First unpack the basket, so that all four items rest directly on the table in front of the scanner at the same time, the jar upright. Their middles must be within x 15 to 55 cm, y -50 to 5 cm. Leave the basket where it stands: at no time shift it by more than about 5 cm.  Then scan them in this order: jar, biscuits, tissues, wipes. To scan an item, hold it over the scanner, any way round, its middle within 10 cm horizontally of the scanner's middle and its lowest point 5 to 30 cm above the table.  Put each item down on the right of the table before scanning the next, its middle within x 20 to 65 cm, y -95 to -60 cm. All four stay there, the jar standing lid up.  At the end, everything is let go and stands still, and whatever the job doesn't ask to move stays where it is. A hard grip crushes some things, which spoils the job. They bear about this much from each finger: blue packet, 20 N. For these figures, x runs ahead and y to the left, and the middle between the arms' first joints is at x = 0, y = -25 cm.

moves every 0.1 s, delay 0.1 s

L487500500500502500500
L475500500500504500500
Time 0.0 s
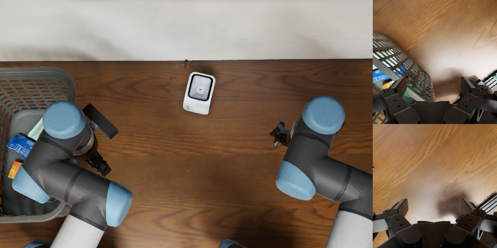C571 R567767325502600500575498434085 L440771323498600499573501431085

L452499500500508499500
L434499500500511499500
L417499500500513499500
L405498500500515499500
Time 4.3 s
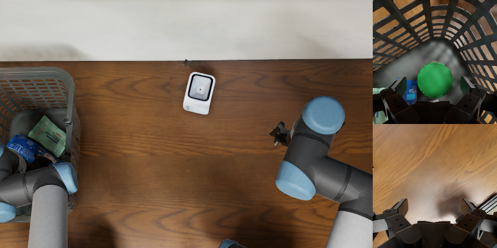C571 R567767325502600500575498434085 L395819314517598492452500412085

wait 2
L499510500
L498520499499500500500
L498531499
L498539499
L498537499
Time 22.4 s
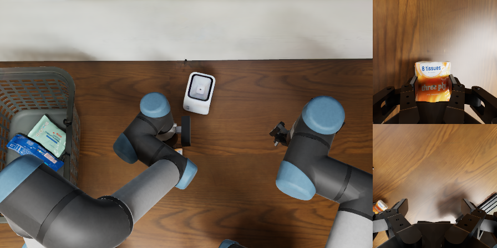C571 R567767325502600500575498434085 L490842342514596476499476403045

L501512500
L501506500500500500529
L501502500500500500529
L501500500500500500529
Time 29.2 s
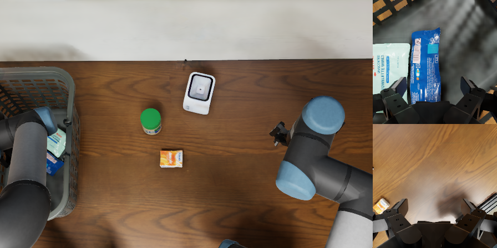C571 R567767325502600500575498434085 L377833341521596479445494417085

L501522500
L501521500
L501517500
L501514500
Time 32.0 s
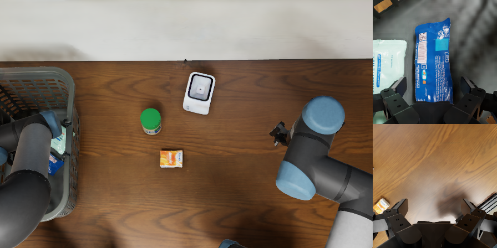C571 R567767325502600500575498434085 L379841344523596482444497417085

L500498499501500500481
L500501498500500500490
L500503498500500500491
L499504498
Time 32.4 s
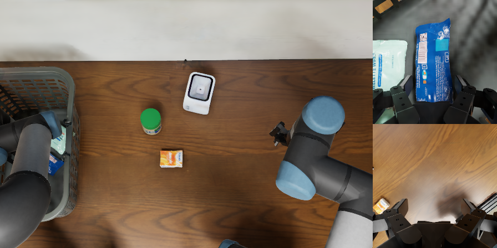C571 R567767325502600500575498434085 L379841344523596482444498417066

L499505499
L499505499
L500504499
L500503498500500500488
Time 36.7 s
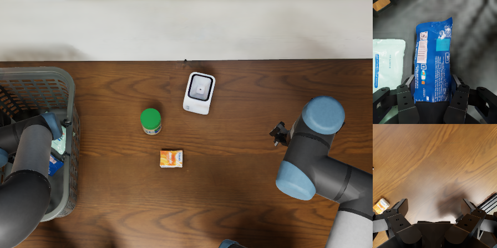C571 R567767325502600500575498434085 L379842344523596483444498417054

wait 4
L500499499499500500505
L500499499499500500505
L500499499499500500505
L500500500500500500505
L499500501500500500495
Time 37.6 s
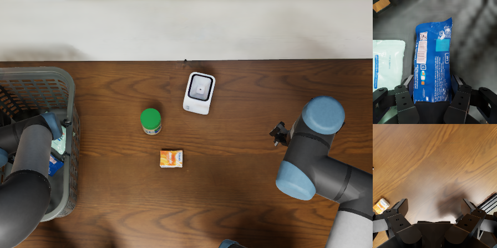C571 R567767325502600500575498434085 L380842343523596482444497417059

L499500501500500500494
L499500501500500500494
hold
hold
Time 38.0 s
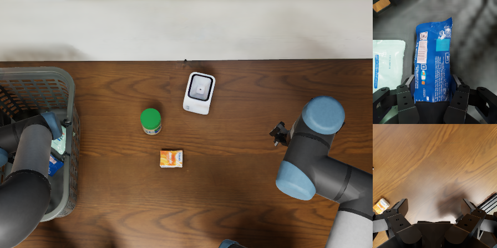C571 R567767325502600500575498434085 L379842344523596482444497417054

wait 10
L500488500
L500477500
L500464500
L500453501
L500460501
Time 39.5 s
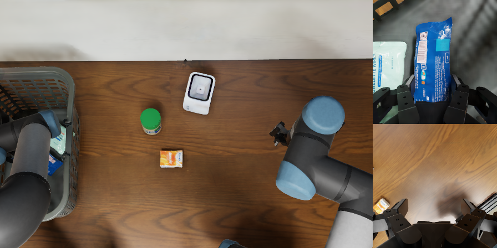C571 R567767325502600500575498434085 L379837343523595481444497417054

L500470501
L500481501
L500489501
L500494501
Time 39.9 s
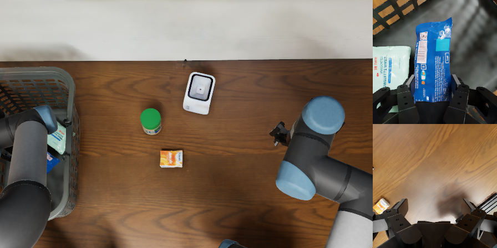C571 R567767325502600500575498434085 L379830343523595481444497417054

L500498501
hold
L500502501
L500503500
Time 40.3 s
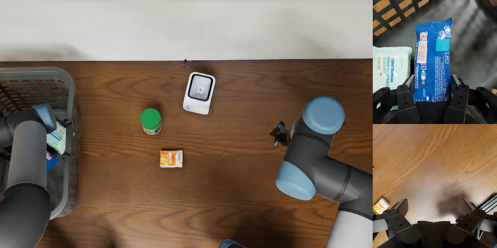C571 R567767325502600500575498434085 L379829344523596482444498417054

L500503500
L500503500
L501503500
L501503499
L501502499
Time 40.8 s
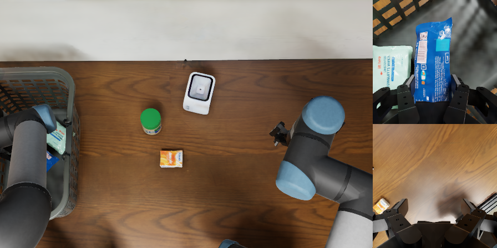C571 R567767325502600500575498434085 L379829344523596482444498417054

hold
hold
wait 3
L501485499
L502471498
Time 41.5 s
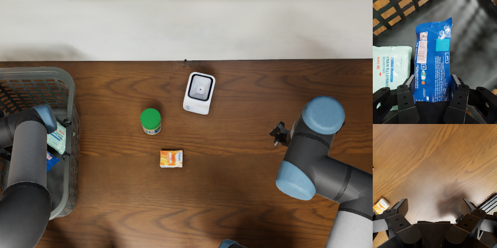C571 R567767325502600500575498434085 L379829344523596482444497417054

L503446497
L504425497
L504406496
L505393496
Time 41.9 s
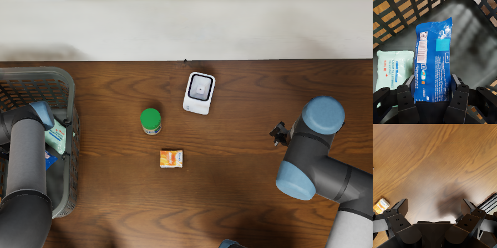C571 R567767325502600500575498434085 L380817343523595481444497417054

L508386495
L510382494
L528390492502497500500
L546399490502495500500
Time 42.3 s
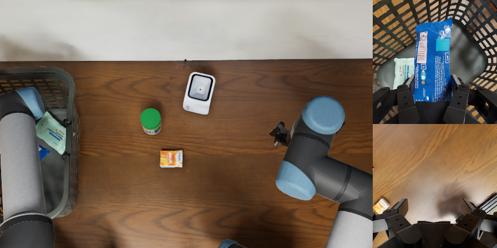C571 R567767325502600500575498434085 L382791341523595481444497417054

L570424488501491500500
L588446486501488500500
L602467485501486500500
L609481484501485500500
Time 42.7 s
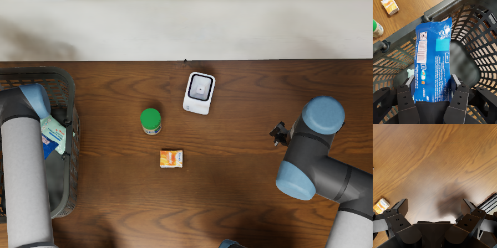C571 R567767325502600500575498434085 L399774339525595483451497413054

L613491484501485500500
L615497484501485500500
L615505484501485500500
L615512484501485500500
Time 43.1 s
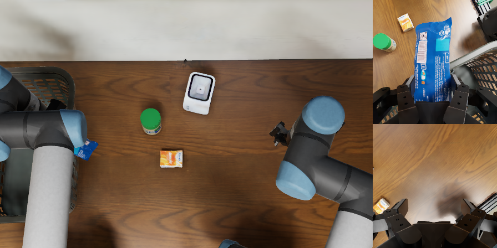C571 R567767325502600500575498434085 L427772335526596487462497407054

L613522484501485500500
L611529485501486500500
L607540485500487500500
L604548486500487499500
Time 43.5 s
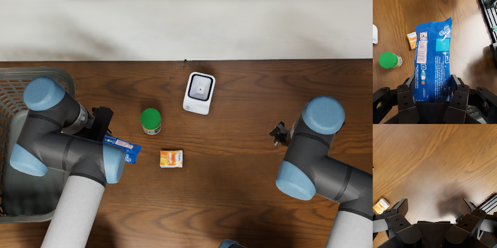C571 R567767325502600500575498434085 L454778332527596490474497404054

L600556486500488499500
L596563486501488499500
L593567487501489499500
L591571487501489500500
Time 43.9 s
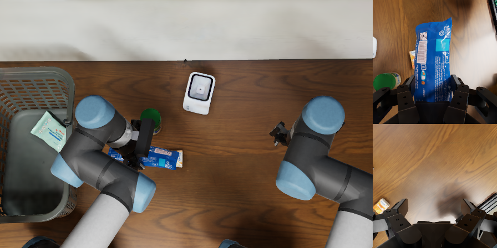C571 R567767325502600500575498434085 L478792328528596493484497401054

L590572487501489500500
L590573487500489500500
L588575488500489500500
L587576488500489500500
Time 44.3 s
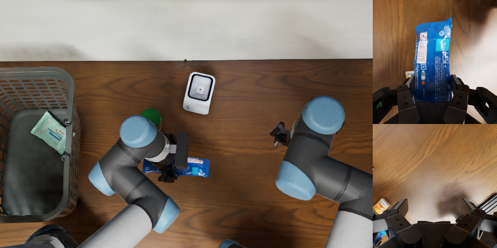C571 R567767325502600500575498434085 L499810326528596495493497400054

L575575490500491500500
L564573491501492500500
L547571493501494499500
L534568495501496499500
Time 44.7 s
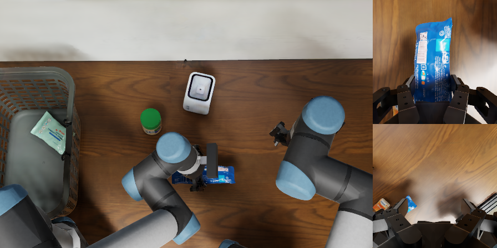C571 R567767325502600500575498434085 L517828323529596498500497400054

L521561497
L513553499
L507543500
L503534500
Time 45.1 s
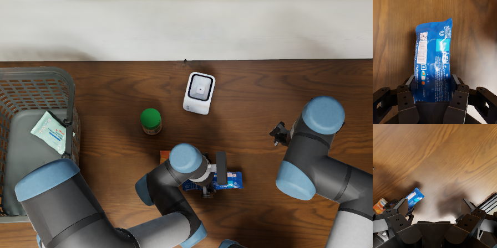C571 R567767325502600500575498434085 L522842322529596498502498400054

L502523501
L501514501
L501507501500500500520
L500503501500500500520
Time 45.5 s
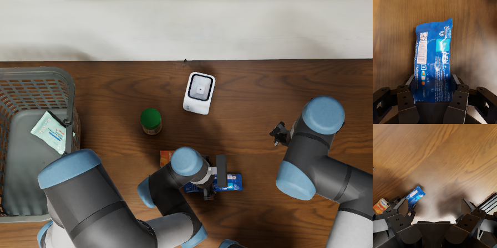C571 R567767325502600500575498434085 L522847322529596498502498400054

L500501501500500500520
L500500501500500500520
L501499501500500500509
hold
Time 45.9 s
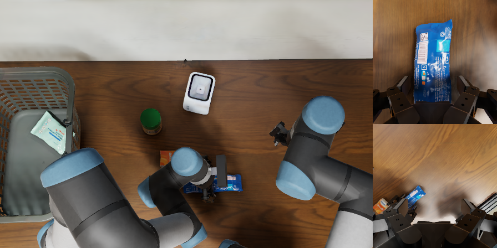C571 R567767325502600500575498434085 L522848322529596498502498400074

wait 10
L500487500
L500474500
L495452501500500500510
L490434503500500500510
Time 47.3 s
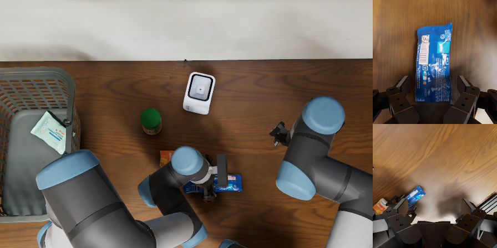C571 R567767325502600500575498434085 L523844322529596498502498400075

L470426508501503499510
L452424513501506498510
L434429518502509496500
L421434522502511496500
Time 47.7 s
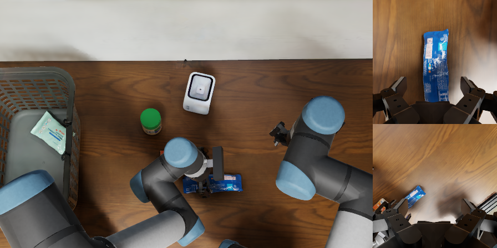C571 R567767325502600500575498434085 L515826325530595498499498400085

L414439524502512495500
L410441525502512495500
L408442525502512495500
L408443525502512495500
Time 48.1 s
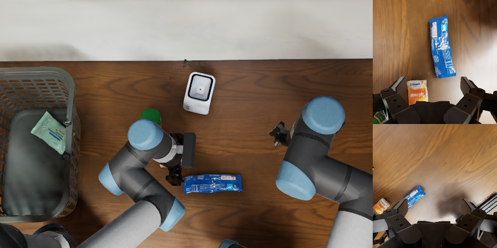C571 R567767325502600500575498434085 L495812331533594496489500401085

L407443525502512495500
L407443525502512495500
L407443525502512495500
L407443525502511495500
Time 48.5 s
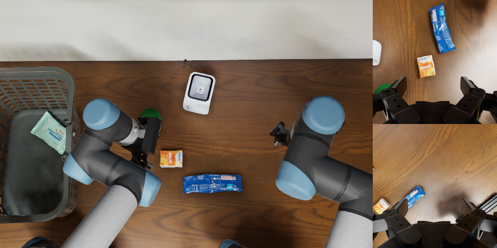C571 R567767325502600500575498434085 L472798338536593494480502402085

L407444525502511496500
L406445525502511496500
L404449526502511496500
L402453527502511495500
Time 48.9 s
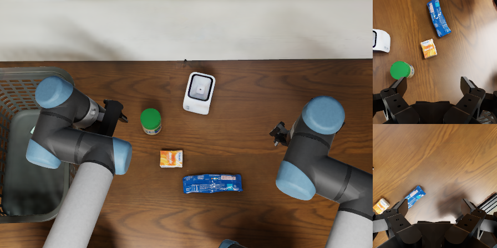C571 R567767325502600500575498434085 L450785344539592493471505405085

L400460528502513495500
L398466528502514494500
L396479529502517493500
L395490529503519492500
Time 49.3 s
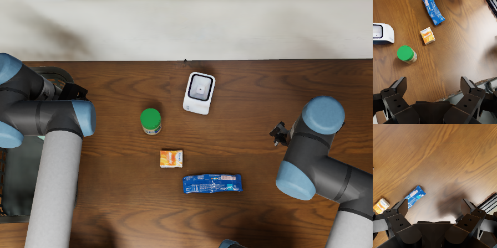C571 R567767325502600500575498434085 L426775351542590490461508408085

L402516527503518492500
L410538525502516493500
L428565520502512495500
L445585515501507497500
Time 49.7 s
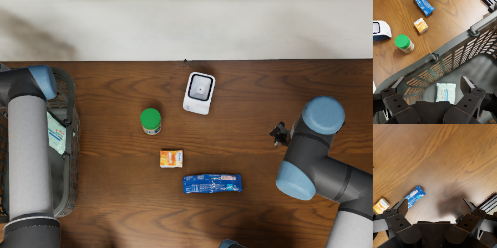C571 R567767325502600500575498434085 L404779358546588486449513415085

L464599510500504498500
L478607506
L488607502
L494605500
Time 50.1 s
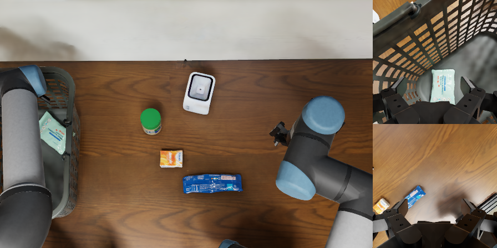C571 R567767325502600500575498434085 L395801361546587485446514417085

L498591499
L499578498
L500555498
L500536498
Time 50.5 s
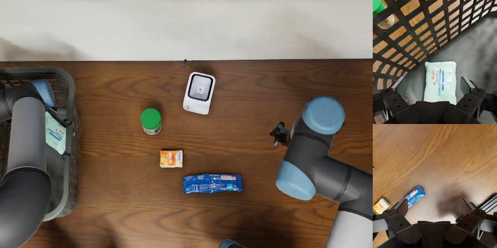C571 R567767325502600500575498434085 L395822361547587485446515417085

L500521498
L500512498
L500507498
L500503499
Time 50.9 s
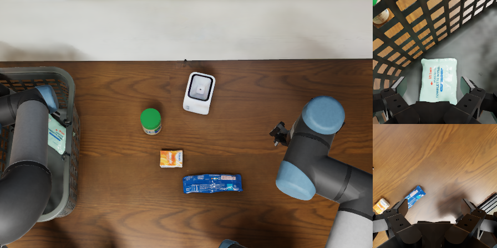C571 R567767325502600500575498434085 L395827361547587485446514417085

hold
L500497500
L500496500
L500496500
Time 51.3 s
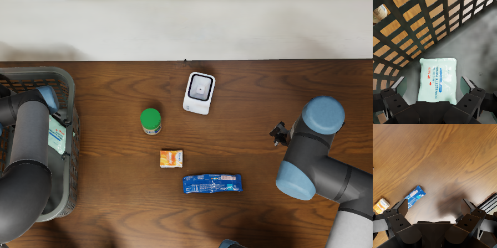C571 R567767325502600500575498434085 L395828360547587484446514417085

L500496501
L500497501
L500497502
L500498501
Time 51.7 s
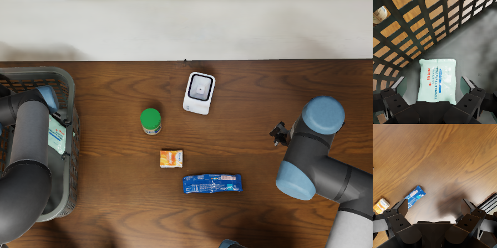C571 R567767325502600500575498434085 L395827360547587484446514417085

hold
hold
hold
hold
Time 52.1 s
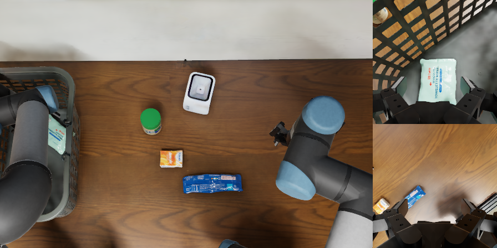C571 R567767325502600500575498434085 L395827361546587484446514417085

hold
L500512500
L499523500499500501500
L499534500
L499542499
L500541498
L501537498
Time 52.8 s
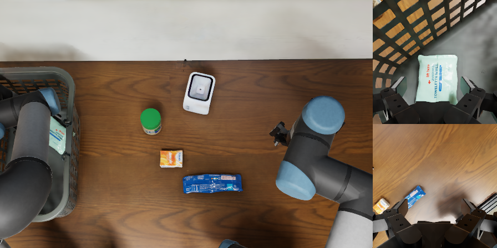C571 R567767325502600500575498434085 L394834361546588484446514417085

L501527498
L501519498
L501512498499500500463
L501508498499500500463
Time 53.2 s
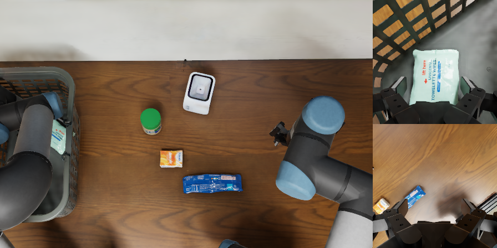C571 R567767325502600500575498434085 L394839361546588484446514417085

L501506497499500500463
L501505498
L501503498500500500475
L501502498500500500486
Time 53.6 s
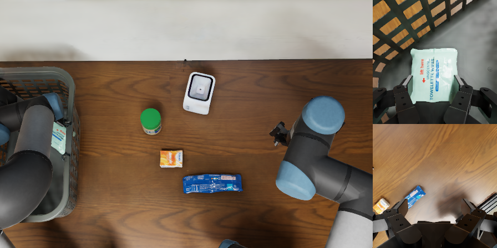C571 R567767325502600500575498434085 L394840361546588484446513417061

L501502498500500500487
L501501498499500500487
hold
hold
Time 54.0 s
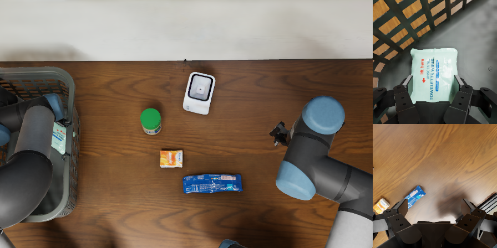C571 R567767325502600500575498434085 L394841361546588484446513417061

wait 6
L500487499
L500474499
L500450499
L500429500
L500409501
L500397501
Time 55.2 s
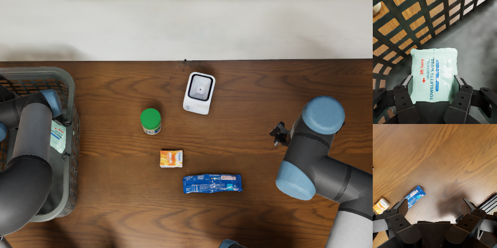C571 R567767325502600500575498434085 L394829360546587483446512417061

L500389501
L500384501
L501382500
L503381500
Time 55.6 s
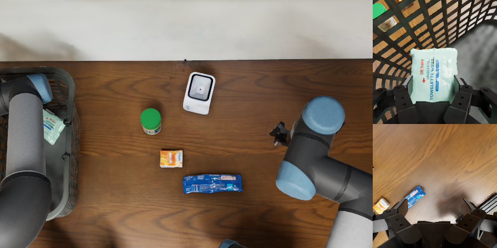C571 R567767325502600500575498434085 L394804361546587483446512417061

L520389498501498500490
L537396497501495500490
L562420496501491500490
L582441495501487500490
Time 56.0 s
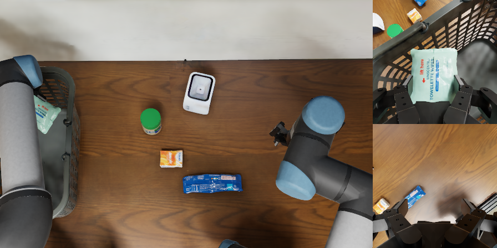C571 R567767325502600500575498434085 L400780361546587484448512416061

L596463494501485500490
L605479493501483500490
L609492492501482500490
L611501492501482500490
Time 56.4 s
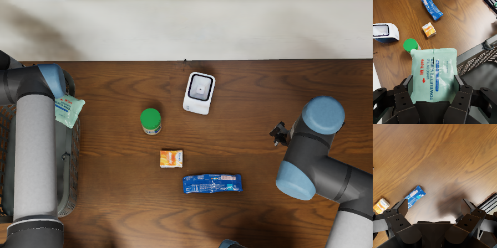C571 R567767325502600500575498434085 L426772359547588491461512409061

L611511492501482500490
L610519491501483499490
L607529491501484499490
L605536491501485499490
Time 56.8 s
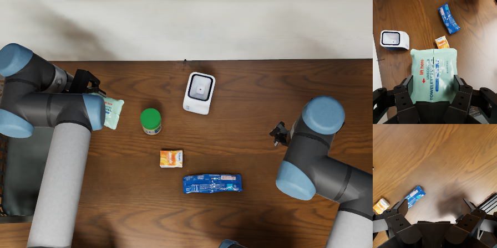C571 R567767325502600500575498434085 L449776358547588498473512405060

L601545492501486499490
L597551492501487499490
L594557492501488499490
L592561492500488499490
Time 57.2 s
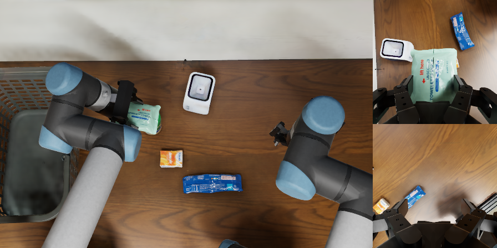C571 R567767325502600500575498434085 L473788357548588504484513402060

L590564492500488500490
L590565493500488500490
L589566493500487500490
L589566493500487500490
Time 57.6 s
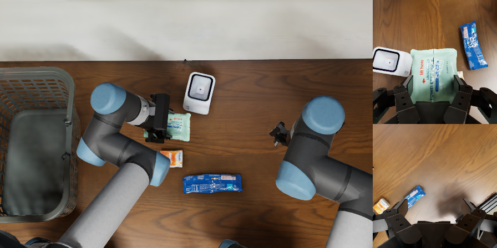C571 R567767325502600500575498434085 L495803355547588508494513401060

L587568493500487499490
L584569493500488499490
L571568494500490499490
L559566495501491500490
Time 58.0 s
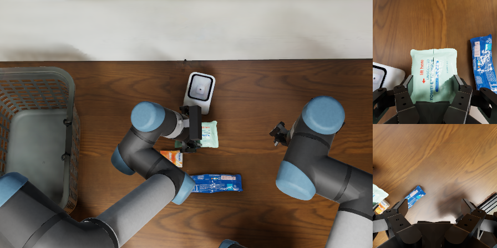C571 R567767325502600500575498434085 L515820354546588513504513401060

L543564496501494500490
L531563497500496500490
L519556498
L511549499
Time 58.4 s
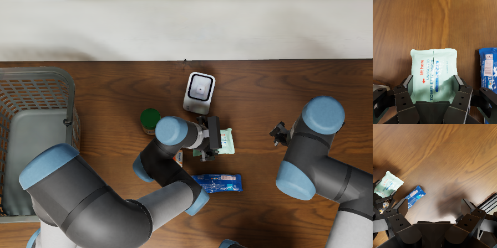C571 R567767325502600500575498434085 L525836353545588516509513401060

L506539500
L503531500
L502520500
L501512500
